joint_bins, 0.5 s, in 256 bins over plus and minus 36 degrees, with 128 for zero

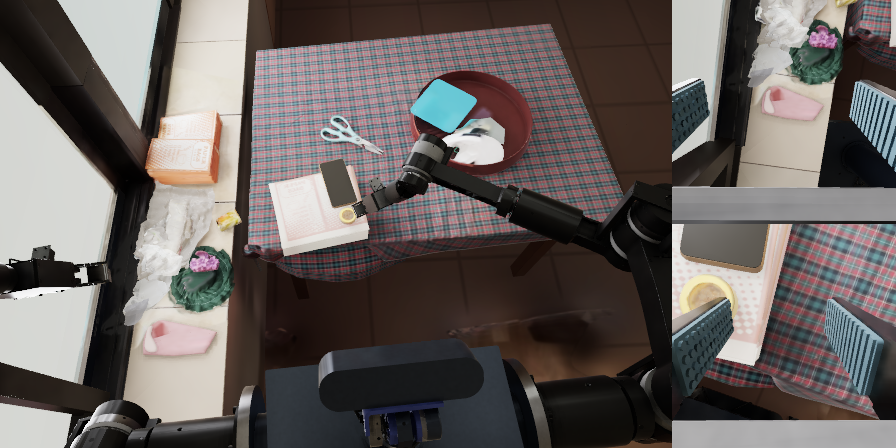R joints -7 79 -66 69 67 39, 559 -70 115, 38 13 -91, 34 -94 1, 59. L joints 130 8 114 -100 -120 157, 305 498 410, 32 -1 -95, 8 -100 3, 84. Camera -24 59 1212, 44 -2 -90, -10 -99 -2

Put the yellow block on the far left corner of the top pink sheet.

142 26 48 153 137 102 182 128 128 128 128 128 128 255
